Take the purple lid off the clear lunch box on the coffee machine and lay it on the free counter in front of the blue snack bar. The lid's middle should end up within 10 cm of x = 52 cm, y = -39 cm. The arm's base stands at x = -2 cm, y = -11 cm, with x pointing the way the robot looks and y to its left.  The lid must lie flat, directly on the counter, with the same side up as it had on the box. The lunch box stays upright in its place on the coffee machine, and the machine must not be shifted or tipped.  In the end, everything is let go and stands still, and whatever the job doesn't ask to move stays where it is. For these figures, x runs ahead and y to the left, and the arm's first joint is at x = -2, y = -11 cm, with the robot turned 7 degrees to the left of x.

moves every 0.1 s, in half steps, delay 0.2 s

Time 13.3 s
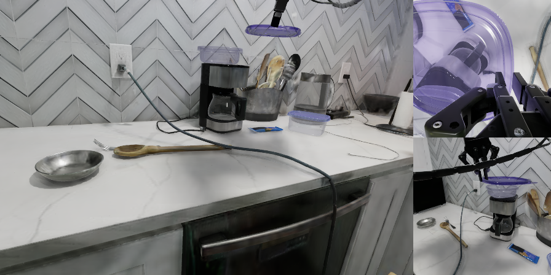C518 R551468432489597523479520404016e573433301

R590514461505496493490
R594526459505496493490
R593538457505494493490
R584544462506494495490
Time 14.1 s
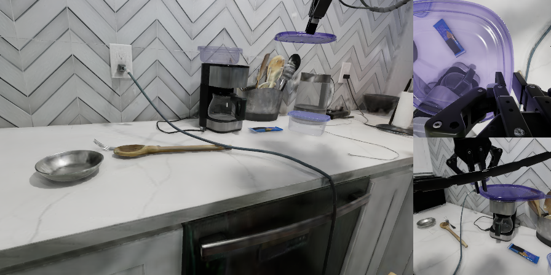C518 R571476420489597522479520404016e579432287

R540594485506494495490
R535592490506494495490
R528596493506494495490
R523598498505494493490
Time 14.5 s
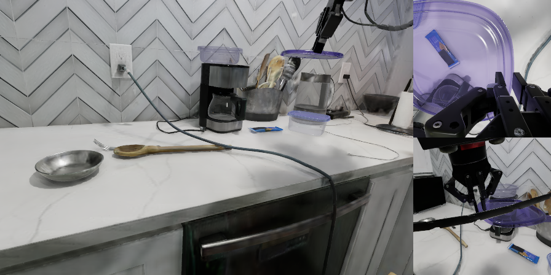C518 R575487417490597522479519404016e581432283

R520600499505492493490
R518602500505492493490
R517602503506494495490
R516602506505494493490
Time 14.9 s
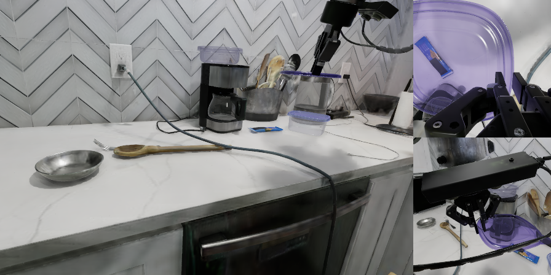C518 R577503416490597521479519404016e582432282

R516576506505494493490
R515576508505492493490
R514580511506492495490
R514592511506492495490
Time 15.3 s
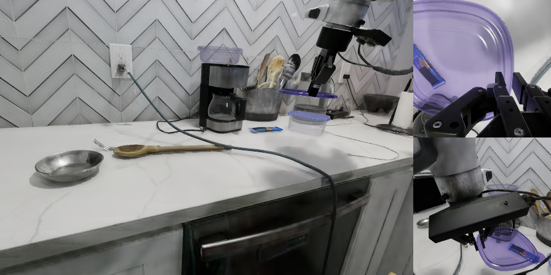C518 R577515415490597522478519404016e581432282

R512574512505494496490
R508578512505494496490
R504582513505494497490
R502592514505492497490
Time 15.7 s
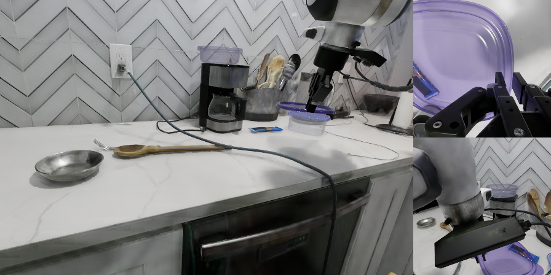C518 R578526415492597522479520404016e581432285

R502574513504492498490
R500576513504492498490
R498574514504494500490
R500572513506494499490
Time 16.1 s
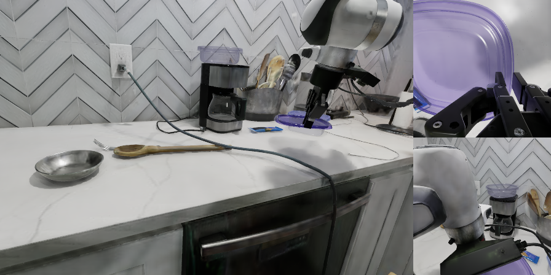C518 R578538415493597522479520404016e580432290

R502568513506494499490
R503558512505492497490
R503548512504492498490
R503538512504492498490
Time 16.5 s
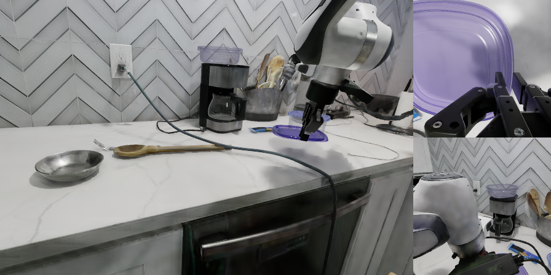C518 R577548416492597522479520404016e578432295

R503532512505494497490
R503528512505494497490
R503526510506494499490
R504522509506494499490
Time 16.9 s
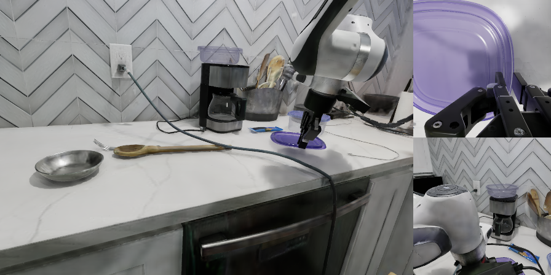C518 R577554416492597521479519404016e577433299

R504520509505494497490
R506520508505494497490
R504514509505492497490
R504510509505492497490
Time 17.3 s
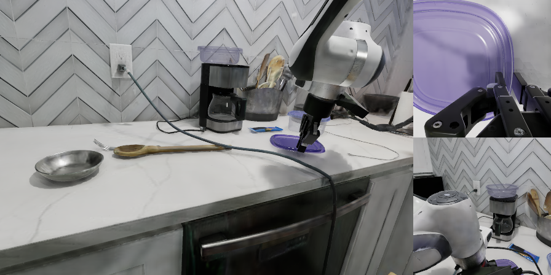C518 R577556416492597522479520404016e576433301

R504506509505494497490
R505506506505494497490
R505506506505494497490
R505506506504494498490
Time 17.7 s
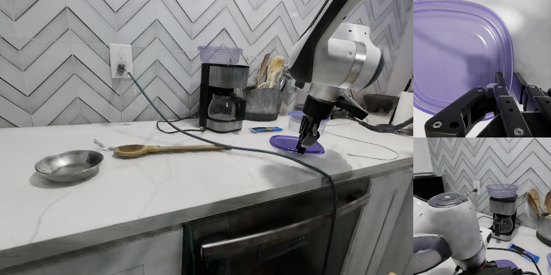C518 R577557416492597522479520404016e576433302

R503506505504494498490
R503504505
hold
hold
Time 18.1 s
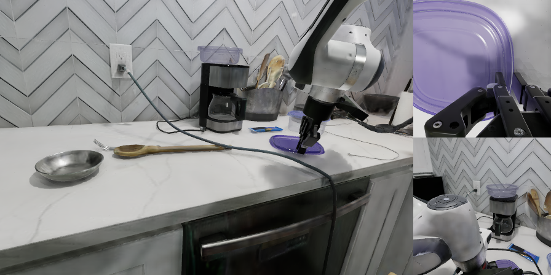C518 R577558417492597523482522404016e576434302

hold
hold
R499498498500500500540
R499498498500500500540
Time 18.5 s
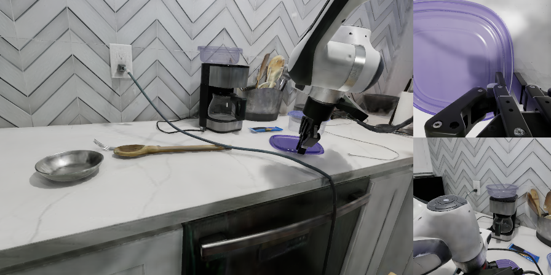C518 R578558417492597524483522404016e576434303

R499492498500500500540
R500486500500500500535
R499458498500500500526
R500432496500500500518
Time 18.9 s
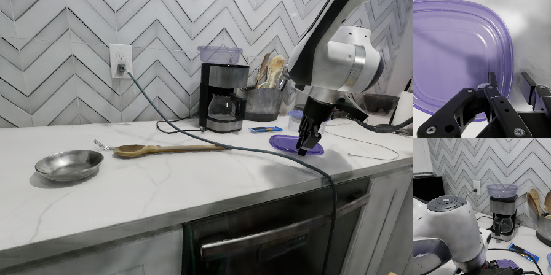C518 R578558417492597524483522404038e576434302

R500396487498500501509
R501370475
R506364466
R510370460497506499500
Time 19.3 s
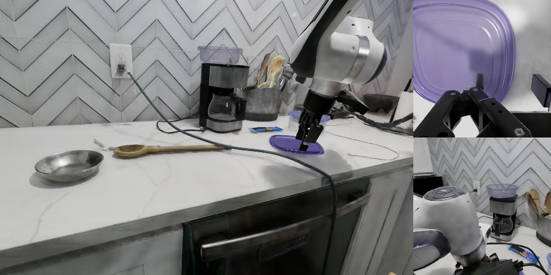C518 R576551417491597524484523404060e577433298

R511408463498506496500
R511446472497506495500
R511474481497506495500
R511492486495506494500
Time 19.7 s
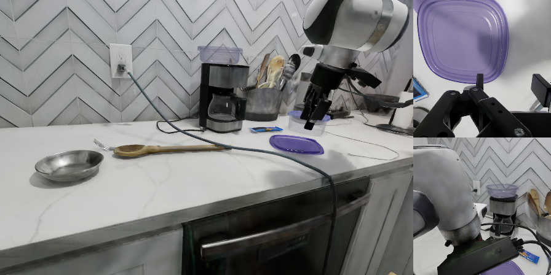C518 R576535414489596525484523404060e582432286

R514498487495506494500
R512498488495506494500
R511496490496504495500
R506494495
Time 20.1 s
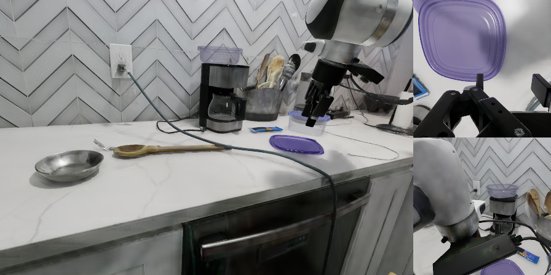C518 R576534413490596524483523404060e582432284

R505492497
R503492501
R501492502
R499494503
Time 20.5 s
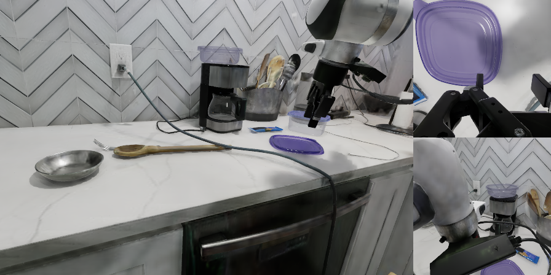C518 R577533412492597523482522404060e582432284

R499498503
hold
hold
hold
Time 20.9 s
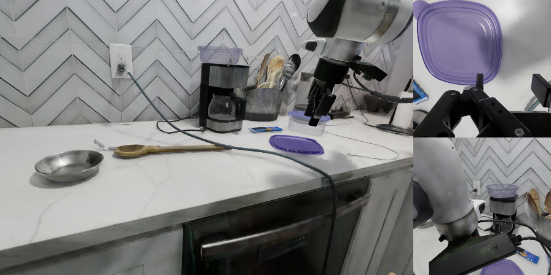C518 R578533412492597523482522404060e582432283

hold
hold
hold
hold
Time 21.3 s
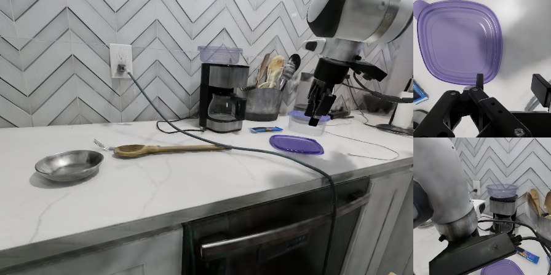C518 R578533412492597523482522404060e582432283

hold
hold
hold
hold
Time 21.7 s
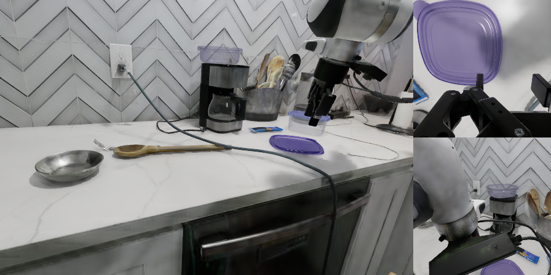C518 R578533412492597523482522404060e582432283

hold
hold
hold
hold
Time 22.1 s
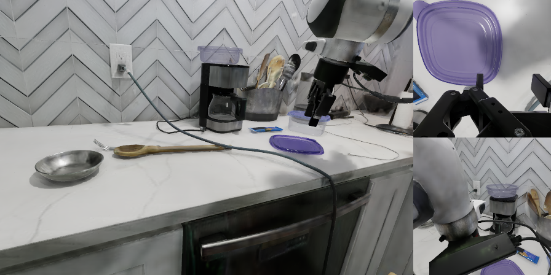C518 R578533412492597523482522404060e582432283

done
